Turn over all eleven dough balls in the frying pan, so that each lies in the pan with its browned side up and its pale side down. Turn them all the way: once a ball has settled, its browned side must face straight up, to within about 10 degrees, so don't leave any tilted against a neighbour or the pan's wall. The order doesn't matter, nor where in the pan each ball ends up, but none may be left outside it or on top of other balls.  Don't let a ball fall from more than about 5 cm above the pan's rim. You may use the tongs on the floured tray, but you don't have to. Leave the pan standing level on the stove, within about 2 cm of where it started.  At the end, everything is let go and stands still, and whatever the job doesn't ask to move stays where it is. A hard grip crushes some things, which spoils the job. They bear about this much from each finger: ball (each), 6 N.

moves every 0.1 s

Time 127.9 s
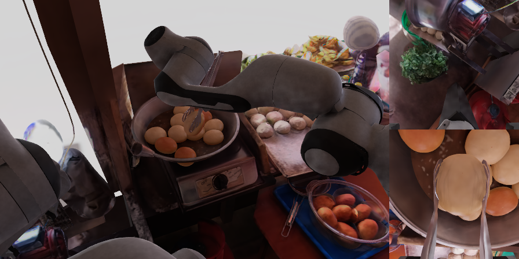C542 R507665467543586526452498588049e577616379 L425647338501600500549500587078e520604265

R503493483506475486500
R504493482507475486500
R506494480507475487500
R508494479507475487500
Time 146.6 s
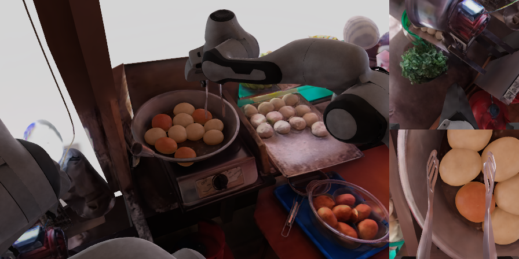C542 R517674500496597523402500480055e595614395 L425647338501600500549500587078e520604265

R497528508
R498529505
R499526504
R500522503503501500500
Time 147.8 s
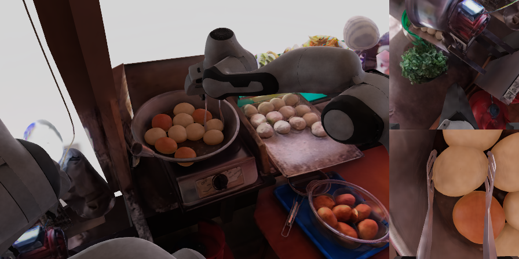C542 R517687499495597523402500478055e594615396 L425647338501600500549500587078e520604265

R501509506503502500500
R501506506504502500500
R500505506504502500500
R500505506504502500500
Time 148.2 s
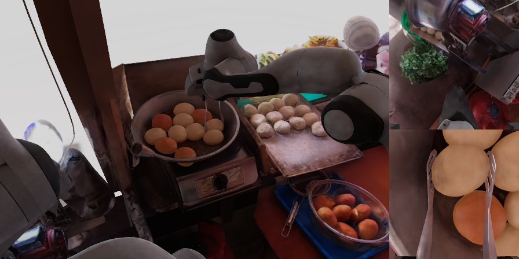C542 R517687499494597523402499479055e594615396 L425647338501600500549500587078e520604265

R500505505503501499495
R500504504502501499495
R499503503501500499495
R499502502501500499495
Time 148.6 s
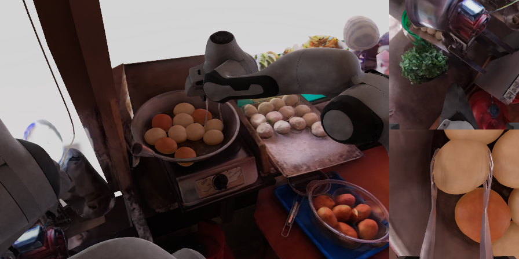C542 R517689500495597525402500480049e594615396 L425647338501600500549500587078e520604265

R499501501501500500495
R499500501500500500495
R499500501500500500495
R499500501500500500495
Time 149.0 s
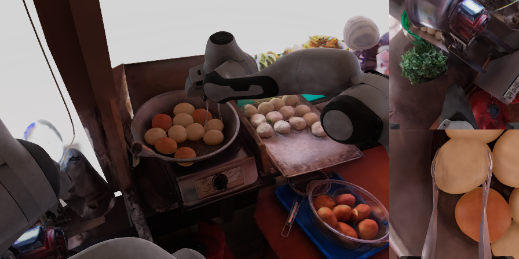C542 R517689500495597526402500480048e594615396 L425647338501600500549500587078e520604265

R499500501500500500509
hold
hold
hold
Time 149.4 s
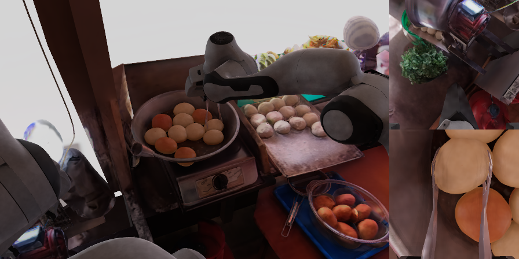C542 R517689500495597526402500480048e594615396 L425647338501600500549500587078e520604265

R499484497505500501500
R500468494510500502500
R501449486517500503500
R505436475520501503500
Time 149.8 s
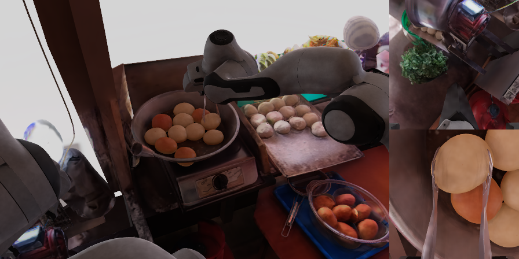C542 R515681502492592538402500480048e594612393 L425647338501600500549500587078e520604265

R507435460521504503500
R508439449521506503500
R505459442519509503500
R503477438518510503500
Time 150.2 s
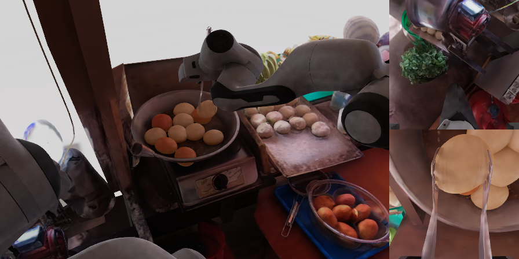C542 R512665494493581558401502485048e596601382 L425647338501600500549500587078e520604265

R504492449512508502500
R502498451511509502500
R501498454512510502500
R503496462511509501500
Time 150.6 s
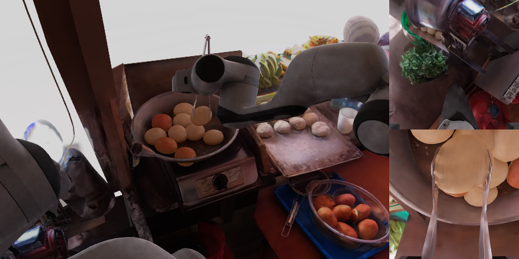C542 R508663480497569572400500496048e596596372 L425647338501600500549500587078e520604265

R501495458512510500500
R500494455513511499500
R501493460512510499500
R499497458513510499500
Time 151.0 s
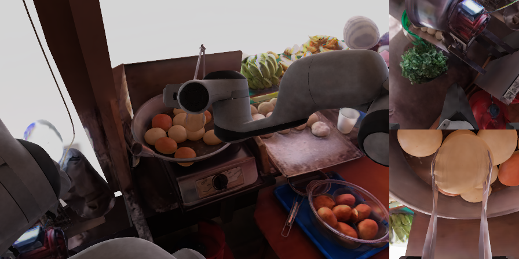C542 R504663470503559580400500504048e594595366 L425647338501600500549500587078e520604265

R499501457515510498500
R504501466512509498500
R505514470514506498500
R507525476516505497500
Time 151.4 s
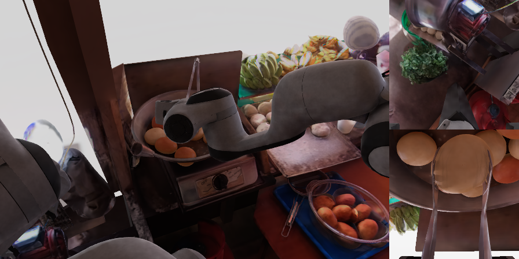C542 R500664458510545589401499511048e590595361 L425647338501600500549500587078e520604265

R509527483514504497500
R509535483516503496500
R508537483518503495500
R509528487515502496500
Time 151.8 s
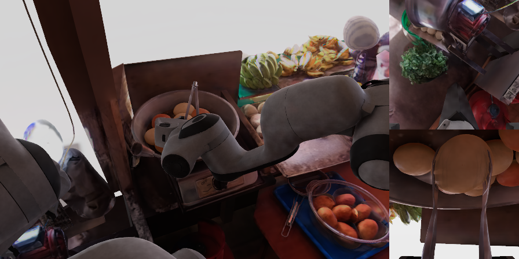C542 R500675453512529595401499513048e585598358 L425647338501600500549500587078e520604265

R508528484515502496500
R507526482517502496500
R508522482515502497500
R508520483512502497500
